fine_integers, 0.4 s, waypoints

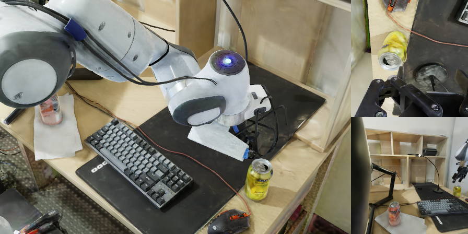R 586 -185 174, 27 4 -96, -16 99 -1, 89. Camera -80 -572 995, 54 48 -69, 66 -75 0
58584,-18498,17417,-2283,28612,232,8859

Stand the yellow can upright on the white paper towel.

61155,-23431,15943,-1797,28775,212,8880
